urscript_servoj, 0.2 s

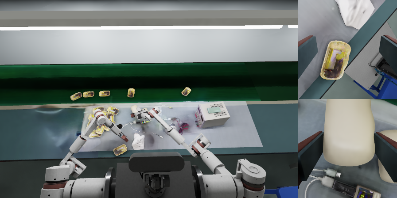R joints 141 -102 -135 -57 16 66 25, 613 94 67, 55 28 -79, 37 -92 -7, 58. L joints -106 -76 127 -117 -48 107 -15, 380 180 117, -16 -40 -90, -64 -66 40, 73. Camera -82 35 1338, 54 -3 -84, -3 -100 2
servoj([2.4535, -1.7792, -2.3502, -0.9953, 0.2708, 1.1444, 0.4427]) # right
rq_move(65) # right
servoj([-1.8565, -1.3201, 2.2211, -2.0462, -0.8449, 1.8686, -0.2569]) # left
rq_move(18) # left

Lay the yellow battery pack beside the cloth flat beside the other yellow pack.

servoj([2.4761, -1.8098, -2.3827, -0.9317, 0.2388, 1.1282, 0.4378]) # right
rq_move(124) # right
servoj([-1.8757, -1.3239, 2.4625, -2.1201, -0.6430, 1.9553, -0.2561]) # left
rq_move(16) # left
